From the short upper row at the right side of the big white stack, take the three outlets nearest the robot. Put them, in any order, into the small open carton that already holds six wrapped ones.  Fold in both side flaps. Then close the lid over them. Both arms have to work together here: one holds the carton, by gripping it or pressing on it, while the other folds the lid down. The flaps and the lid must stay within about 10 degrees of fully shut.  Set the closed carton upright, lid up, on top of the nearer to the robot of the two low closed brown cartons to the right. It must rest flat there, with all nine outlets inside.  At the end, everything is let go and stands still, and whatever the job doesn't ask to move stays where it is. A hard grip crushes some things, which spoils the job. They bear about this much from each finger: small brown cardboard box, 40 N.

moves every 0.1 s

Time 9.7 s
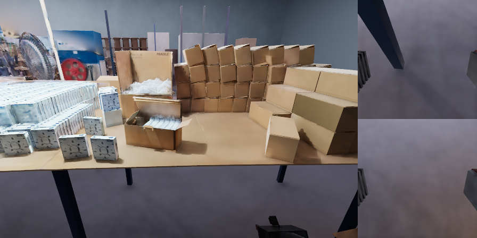C521 R596678383499567574600500502070e603640256 L397692365497567574600502502070e396642238 E500521

R502482486502499500500 L498479493502501500500 B500500503
R506462474505498500500 L497455489505502499500
R509457468506498500500 L496449486506503499500
R508457468506498500500 L496450485506503500500
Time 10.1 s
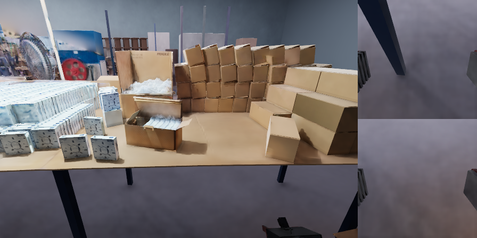C521 R597664372496562578600500505070e608640247 L395675360500562578600501500070e391641232 E500521

R508457468506498500500 L496450484505503500500
R508457468506498500500 L496450485505503499500
R507457468506498500500 L496450485505503499500
R507457469506498500500 L496450485505503499500
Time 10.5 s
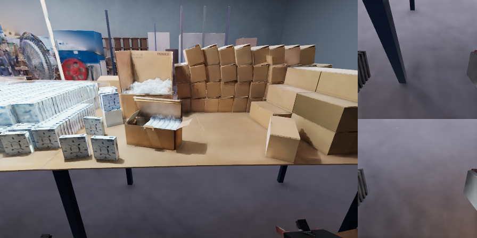C521 R600646358493556583600500508070e615638235 L394655354504556583600500496070e383638227 E500521

R508455475507498500500 L496449486506503499500
R508454479507498500500 L496449487506503500500
R509451486508497501500 L495449490507503499500
R509448492510496501500 L494449493508503499500
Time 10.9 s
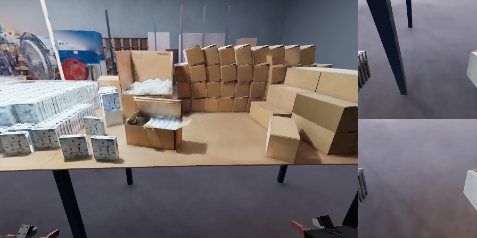C521 R603629351490548587599501511070e622635229 L391636349507549587600500492070e376635224 E500521

R510446497511496501500 L494448496509504499500
R510445499511496502500 L494445498510504498500
R511444500511496502500e520478496 L502440498511509500500e394376499
R510444501511496501500e520478499 L514431500513514499500e437398498
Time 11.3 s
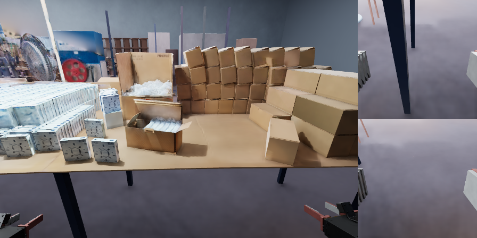C521 R608610350482532593598502518070e631632228 L384616348510534593599498490070e339605220 E500521

R510443501511496501500 L508442499510511500500
R510444501511496501500 L496451499509505499500
R510444500511496502500 L494449499509504498500
R510444500511496502500 L494449499509505498500
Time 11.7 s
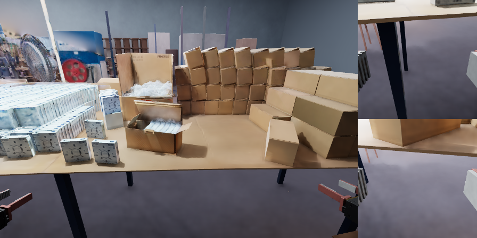C521 R612588350476517596597502524070e640627232 L382594348519520596598500481070e334592215 E500521

R507444500508497501500 L495449499510505497500
R505444500506498500500 L495449499510504497500
R502443500503499499500 L497448500506503499500
R501443500 L500449500
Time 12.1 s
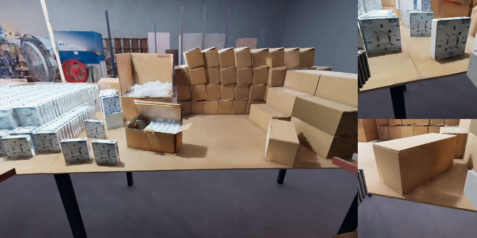C521 R614565351473511596596502527070e652616244 L379572348523508597597501477070e333584213 E500521

R500443500 L504451499
R500443500e533445525 L505451499
R501442499e529443520 L505451500
R502441498 L505451500
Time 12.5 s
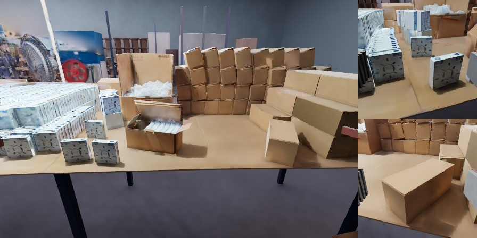C521 R614543351473511595596501528070e664594257 L379550348523509597597501476070e329574221 E500521

R503441498 L505450500e492493536
R501440498 L505449499e495483533
R499442498506499501500 L505451500
R496465500501499501500 L503469500
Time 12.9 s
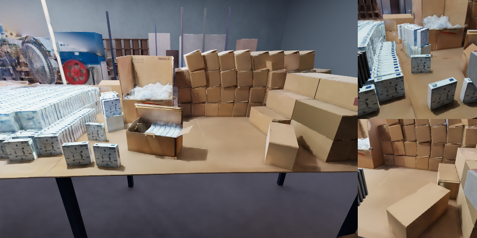C521 R616528351472508596596500528070e660588280 L382536348524509597597500476070e328574233 E500521

R500467499502500501500e492476513 L503469500
R500472499499501500500e494475509 L502478500
R501467500502499501500 L504468499
R500473500501500500500 L501478500
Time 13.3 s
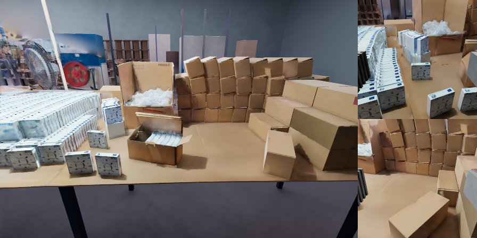C521 R617529349471507595596500530070e659591283 L383537344523509597597500477070e330576229 E500521

R499486499497502499500e503475497 L503490500
R501473499501500500500 L501479500
R501473499500501499500 L501477500
R501467499502500501500 L503468500
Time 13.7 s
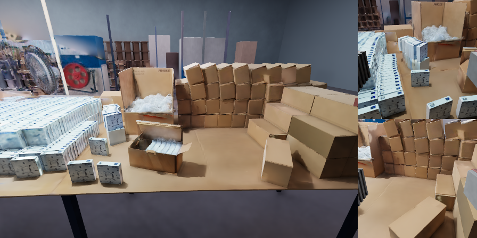C521 R613525352472508596596500528070e655585285 L379534348524508597597500476070e326571232 E500521

R500472500499501500500 L502479500
R501467500503500501500 L503468499
R500474499501500500500 L501478500
R500486499497501499500e503475497 L503490500
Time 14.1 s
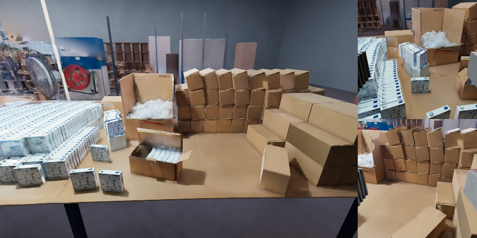C521 R616526351471508595596501529070e658587285 L382534347524508597597500476070e329571231 E500521

R501474500500500500500 L502478500
R501473499499501500500 L502477499
R501467499502500500500 L503468499
R500472500499501499500 L501478500
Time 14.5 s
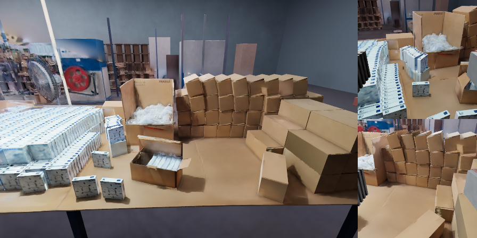C521 R616523350472508596596500528070e658585283 L381532348524509597597500476070e328570233 E500521

R500486500497502499500 L504486500
R499494499 L502492500
R500496499 L502490500
R501498499 L502492500
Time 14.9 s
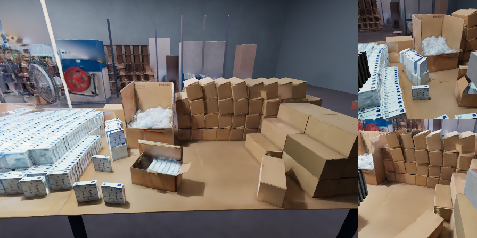C520 R614528352471511595596500529070e657586286 L380534345522509597597500478070e328571229 E500521

R501498499 L503493500
R500498500 L502494500
L502494500
L502495500
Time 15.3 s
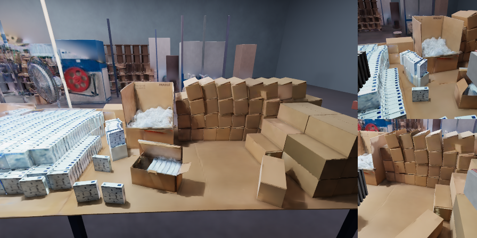C520 R614528352471510595596500529070e658586286 L380532346522509597597500477070e328571232 E500521

L503495500
L503496500
L503496499
L502497499
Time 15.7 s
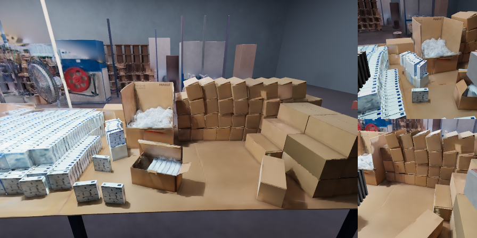C520 R614528352471510595596500529070e658586286 L380530345522509597597500477070e328571234 E500521

L502497500
L502497500
L502496500
L502496500
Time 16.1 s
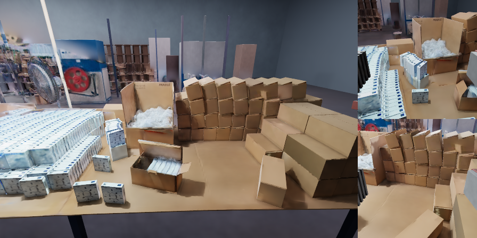C520 R614528352471510595596500529070e658586286 L380528345522509597597500477070e328570235 E500521

L503497500
L503497500
L502496500
L502496500
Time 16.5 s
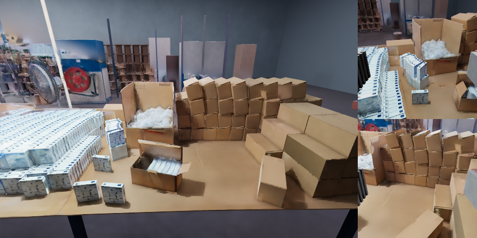C520 R614528352471510595596500529070e658586286 L380527346523509597597500477070e328570237 E500521

L502498500
L502500500
L502501500
L502500500
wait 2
L501498501501501500500e500500499
L504494505502501501500e500498503
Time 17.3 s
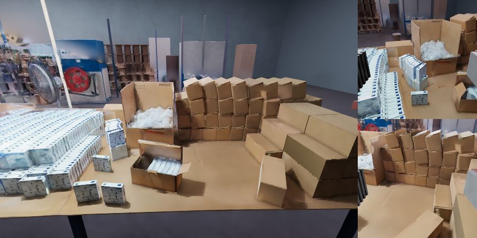C520 R614528352471510595596500529070e658586286 L381526346523508597597501477070e328569238 E500521

L507489511504502502500e500495509
L510481516507504503500e501493514
L514478522508505505500e501491519
L519475526510505507500e502487524
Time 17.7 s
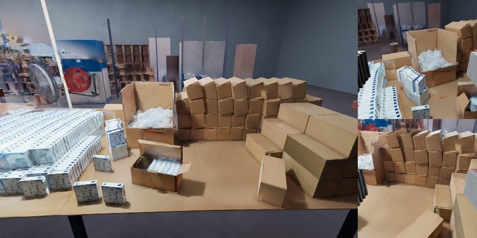C520 R614528352471510595596500529070e658586286 L385519354529500596595509472070e328566244 E500521

L524469528512506509500e504484527
L528468530514506512500e506480529
L534467530516506514500e508477530
L540467530517506516500e510473531
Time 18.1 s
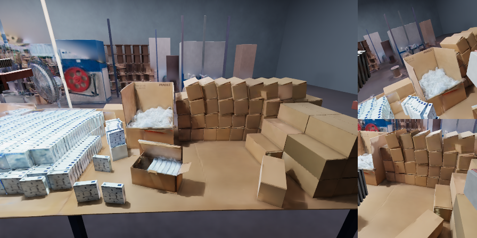C520 R614528352471510595596500529070e658586286 L397506368538487592589534468070e331558257 E500521

L546468528518507519500e513469532
L551471525519507523500e516465531
L556476522521507525500e520462529
L561481518522507528500e523459526
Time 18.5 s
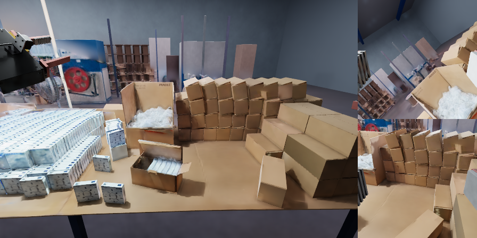C520 R614528352471510595596500529070e658586286 L419495379553479582566571475070e338543269 E500521

L564490514523507532500e526457523
L564499510523507534500e529456519
L561509506523508537500e532455514
L555518504521509538500e534453509
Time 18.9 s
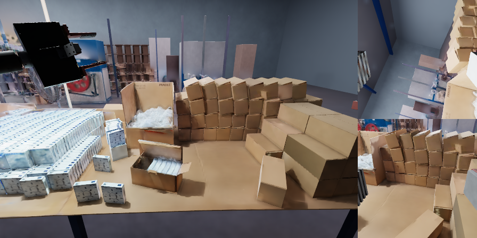C520 R614528352471510595596500529070e658586286 L444497385572488569518598498070e350525277 E500521

L546526502521508540500e536455505
L534535502520508542500e537458501
L520539502517508542500e538460497
L504541502515507543500e538463494
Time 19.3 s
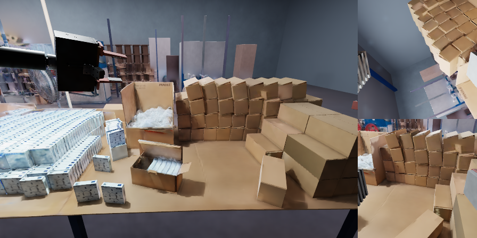C520 R614528352471510595596500529070e658586286 L456513386577520560458587525070e365508278 E500521

L489539502513506542500e537467491
L476534503510505540500e537470489
L464527502507503538500e536473488
L456520499505501536500e533477486
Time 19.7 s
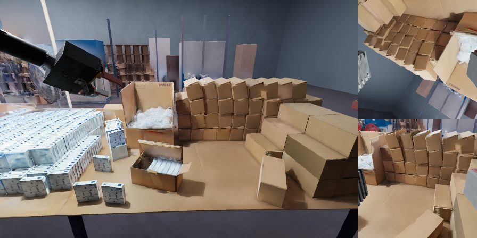C520 R614528352471510595596500529070e658586286 L444527387559554560420546537070e380496274 E500521

L451513497503500533500e530481486
L450505494501499529500e527484487
L453499492500498525500e524487488
L458496492500497520500e520490489
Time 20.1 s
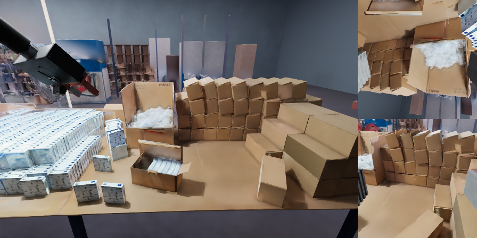C520 R614528352471510595596500529070e658586286 L424530384532573561407510536070e391490269 E500521

L465494492500497516500e516492491
L475494493500498511500e511495493
L486496495500499506500e507497497
L495498498e503499499
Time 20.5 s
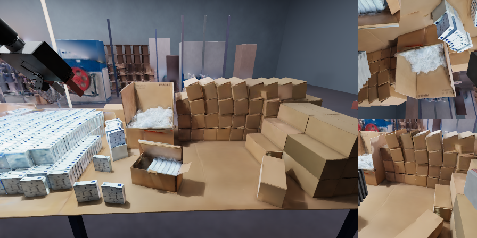C520 R614528352471510595596500529070e658586286 L415528381520577561406498534070e395488267 E500521

hold
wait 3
R501499500e501501498
R504498501501501500500e502502495
R508498503502502499500e504503491
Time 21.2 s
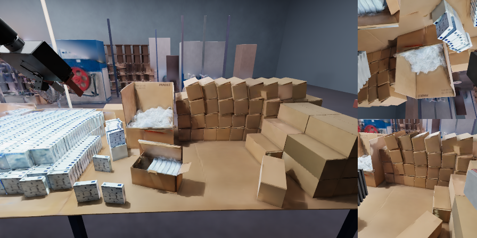C520 R615527353472509596596499528070e658586284 L415528381520577561406497534070e395487267 E500521

R512498505503503498500e506503487
R516496506503504498500e509502483
R520496506504505497500e511501480
R523495506505506495500e511501476
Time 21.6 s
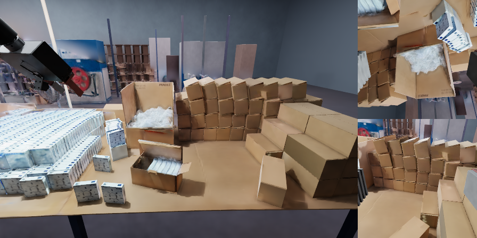C520 R622525355479504598597494522070e662588277 L415528381520577561406497534070e395487267 E500521

R526495507505507494500e513498473
R529493507505508494500e513496469
R531493506505509492500e513495466
R532492504506509490500e513493463
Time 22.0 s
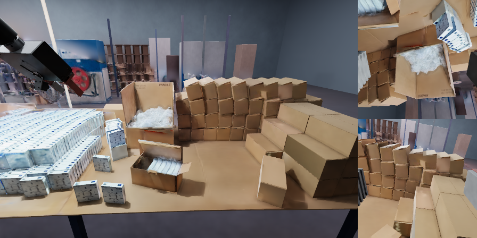C520 R632522358489498599598484510070e667587266 L415528381520577561406497534070e395487267 E500521

R533491502507509488500e512491460
R532490501507509486500e510488459
R530490500506509485500e509483459
R528488498506509483500e508479458
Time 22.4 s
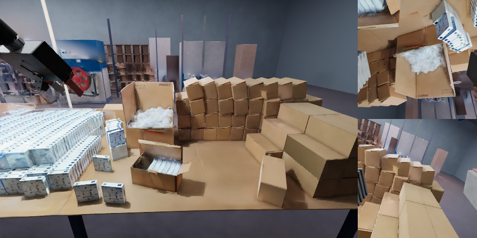C520 R647518359502487599592462493070e673580247 L415528381520577561406497534070e395487267 E500521

R526486496506508481500e505475457
R523483493507507479500e502471457
R515490496505506478500e500467460
R510486493505506477500e498464464
